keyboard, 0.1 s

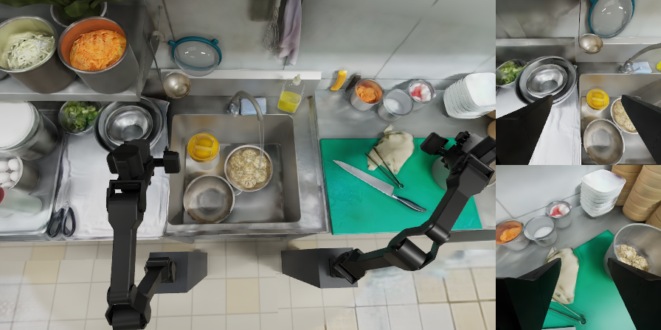R 700 836 332, 38 67 64, 85 1 -53, 58. L -246 797 293, -3 62 79, 100 2 3, 86. Camera 1403, 5 95 30, 100 -5 0

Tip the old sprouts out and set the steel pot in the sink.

R> d21 f6 w2 e2 x5
